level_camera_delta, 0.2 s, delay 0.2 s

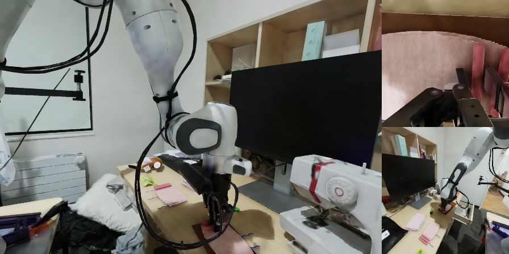R 81 354 484, 0 100 -1, -42 0 91, 23. Camera 374, 1 15 99, 100 -3 0

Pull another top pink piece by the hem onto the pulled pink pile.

R500502500500500500478
